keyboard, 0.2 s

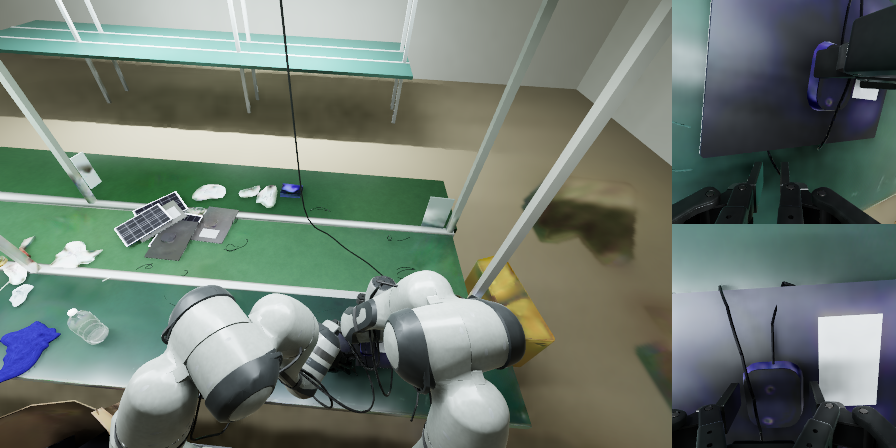R 158 1088 467, -1 100 -8, 100 0 -8, 63. L 88 1092 374, 58 81 -4, 81 -57 10, 18. Camera 1114, 2 71 70, 100 -4 0

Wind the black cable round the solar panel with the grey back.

R> r3 x1 L> a2 r3
